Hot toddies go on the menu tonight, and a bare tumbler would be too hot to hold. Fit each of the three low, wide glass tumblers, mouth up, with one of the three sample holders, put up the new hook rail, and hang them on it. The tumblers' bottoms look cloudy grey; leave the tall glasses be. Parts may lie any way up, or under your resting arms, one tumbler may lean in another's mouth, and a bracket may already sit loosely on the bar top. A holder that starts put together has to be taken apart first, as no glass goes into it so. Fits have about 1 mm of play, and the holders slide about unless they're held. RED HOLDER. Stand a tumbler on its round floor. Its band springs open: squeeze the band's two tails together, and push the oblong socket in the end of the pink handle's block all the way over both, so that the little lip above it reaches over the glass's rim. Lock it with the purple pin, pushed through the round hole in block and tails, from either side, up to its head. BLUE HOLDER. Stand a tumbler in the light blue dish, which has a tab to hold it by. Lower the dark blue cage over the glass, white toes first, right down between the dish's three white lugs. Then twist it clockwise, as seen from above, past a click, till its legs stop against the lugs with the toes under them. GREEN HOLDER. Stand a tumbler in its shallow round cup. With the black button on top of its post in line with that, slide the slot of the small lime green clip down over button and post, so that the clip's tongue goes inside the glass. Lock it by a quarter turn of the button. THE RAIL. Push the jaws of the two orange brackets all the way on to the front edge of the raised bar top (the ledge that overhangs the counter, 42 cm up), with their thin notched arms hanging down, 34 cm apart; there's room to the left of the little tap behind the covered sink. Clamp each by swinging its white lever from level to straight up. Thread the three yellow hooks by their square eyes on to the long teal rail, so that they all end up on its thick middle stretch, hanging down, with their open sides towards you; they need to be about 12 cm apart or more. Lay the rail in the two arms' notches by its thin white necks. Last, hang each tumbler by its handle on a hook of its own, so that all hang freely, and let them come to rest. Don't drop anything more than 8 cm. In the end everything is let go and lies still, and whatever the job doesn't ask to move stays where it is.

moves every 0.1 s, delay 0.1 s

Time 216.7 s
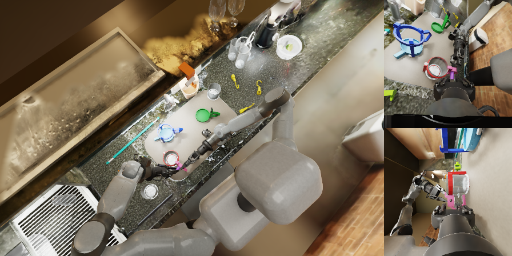C573 R488800283425499433501600498039e612742357 L482801282565575514569449449022e424684209

R508501509 L490490496
R509502509 L489491496
R509502509 L489490496
R509502509 L489490496
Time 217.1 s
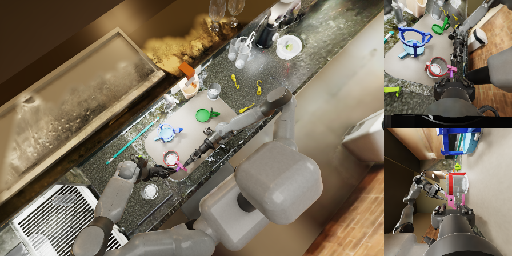C573 R491800285425499433501600498039e614741357 L479796281565575513569449448022e425682206

R507502508 L491493497
R510502503504500499500 L495498498e503492502
R514501500507499499500 L498501498e502493505
R516499498508498500500 L499501497
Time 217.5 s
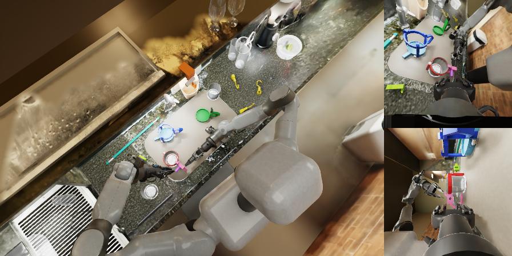C573 R495801286426503433501600503039e618739357 L477794281565575513569449448022e425680205

R514499499508498500500 L499501498
R513499496509498499500 L499501499
R512499493511498499500 L499501498
R512497492511497500500 L499501498
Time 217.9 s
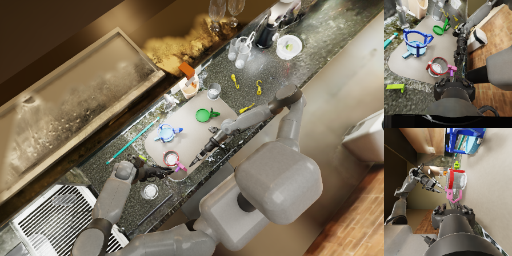C573 R500801284428513431502599516039e623734356 L477794281565575513569449449022e426679205

R509497495508498500500 Le502495504
R509498498511498500500 Le502494505
R512498499516496499500
R508494506517496500500
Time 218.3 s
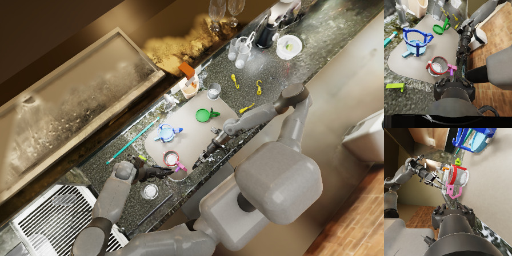C573 R505802282432526431502594534039e628729355 L477795280565575513569449449022e426678206

R504492513516496500500
R502494513511498500500
R499493513509499501500
R500497514508498500500
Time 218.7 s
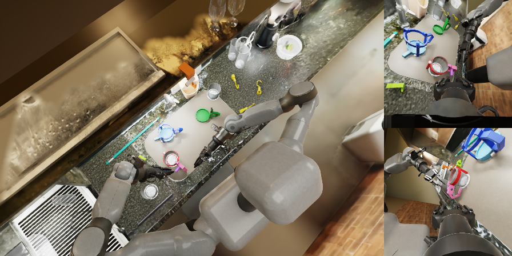C573 R506800286435538434501587549039e632723354 L477795280565575513569449449022e426678206

R498495516508498500500
R497496517509498500500e500487502
R498496513508498500500e499488502
R499497512507498500500
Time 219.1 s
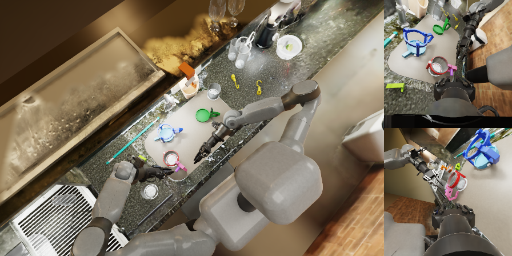C573 R505799292437546437500581559039e632720354 L477794280565575513569449449022e426678206

R499497513507498500500
R498497515508498500500
R497495516508499500500
R497495516508499500500
